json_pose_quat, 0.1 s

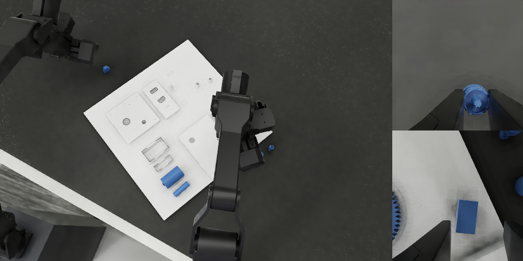R 445 -219 69, 13 -31 -94, -83 -56 7, 27. L 527 324 56, 36 6 -93, 12 -99 -2, 10. Camera 185 -180 897, 27 11 -96, 34 -94 -1
{"right": {"position": [0.445, -0.219, 0.069], "rotation": [0.107, 0.873, -0.457, 0.133], "gripper": 0.027}, "left": {"position": [0.527, 0.324, 0.056], "rotation": [0.019, -0.981, -0.059, -0.185], "gripper": 0.010}}

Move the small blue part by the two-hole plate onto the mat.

{"right": {"position": [0.443, -0.208, 0.067], "rotation": [0.116, 0.838, -0.511, 0.153], "gripper": 0.028}, "left": {"gripper": 0.004}}
